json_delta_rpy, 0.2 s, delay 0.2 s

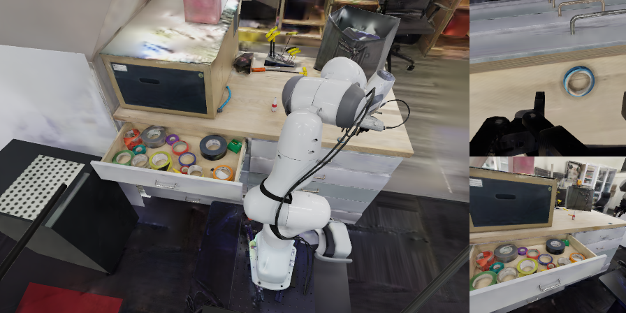R 549 -319 86, 12 3 -99, 14 99 5, 62. Camera -397 102 973, 63 9 -77, 14 -99 0

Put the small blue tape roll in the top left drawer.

{"arm": {"position": {"x": 2.9, "y": 2.2, "z": 0.0}, "rotation": {"roll": -0.1, "pitch": 0.5, "yaw": -0.2}, "grip": 0.80}}
